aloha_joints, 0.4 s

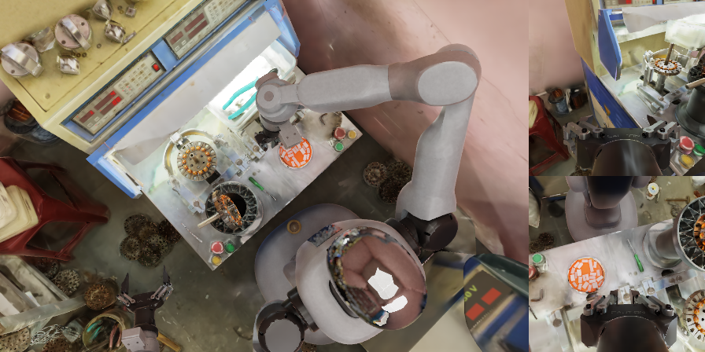R joints -104 -66 77 104 32 28 -57, 384 -36 149, -10 16 -98, 15 98 15, 22. L joints 137 -50 -111 -124 -58 29 45, 295 438 167, 75 -32 -58, -39 -92 0, 101. Camera 189 106 1344, 11 -7 -99, -57 -82 -1
[2.392, -0.876, -1.932, -2.157, -1.006, 0.510, 0.794, 1.00, -1.821, -1.159, 1.342, 1.810, 0.552, 0.481, -0.990, 0.22]

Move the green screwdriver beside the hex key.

[2.392, -0.876, -1.932, -2.157, -1.006, 0.510, 0.794, 1.00, -2.024, -1.258, 1.465, 1.824, 0.198, 0.577, -0.840, 0.22]
